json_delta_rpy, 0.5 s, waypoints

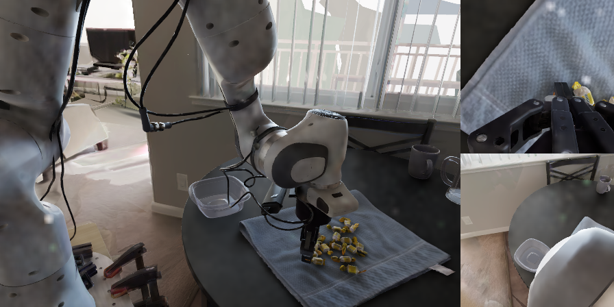R 504 -156 31, 0 0 -100, 83 56 0, 2. Camera 48 -503 531, 52 75 -41, 83 -56 2

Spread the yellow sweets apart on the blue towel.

{"arm": {"position": {"x": 0.1, "y": 0.2, "z": 0.1}, "rotation": {"roll": -0.2, "pitch": 0.2, "yaw": -0.4}, "grip": 0.48}}
